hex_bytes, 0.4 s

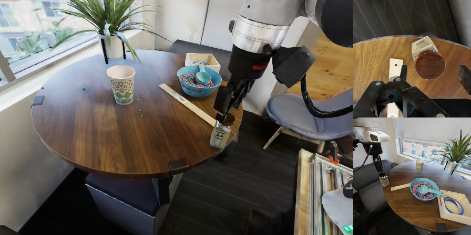R 158 279 340, 0 100 0, -67 0 -74, 72. Camera 400, 6 67 74, 100 -10 0

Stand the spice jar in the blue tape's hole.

7FC80B87F8008008002E6
